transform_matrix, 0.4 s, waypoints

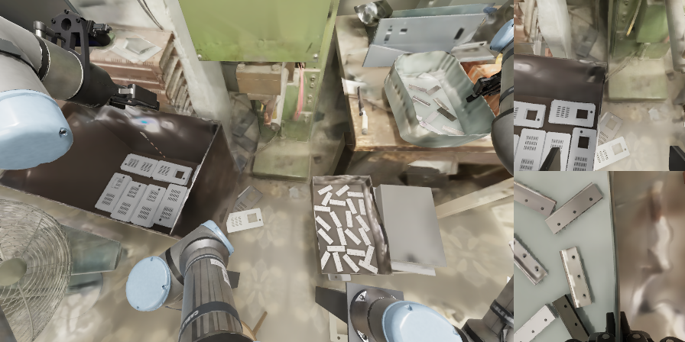R 771 -663 133, 8 24 -97, 14 -96 -23, 6. L 373 352 430, 49 0 -87, 0 -100 0, 88. Camera 64 -9 760, 44 15 -88, 15 -98 -9
right matrix: 0.986 0.142 0.084 0.771 0.118 -0.964 0.239 -0.663 0.115 -0.226 -0.967 0.133; gripper: 0.006
left matrix: 0.871 0.004 0.491 0.373 0.005 -1.000 -0.001 0.352 0.490 0.004 -0.871 0.430; gripper: 0.088

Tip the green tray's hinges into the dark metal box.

right matrix: 0.986 0.139 0.088 0.769 0.115 -0.964 0.239 -0.663 0.118 -0.225 -0.967 0.137; gripper: 0.000
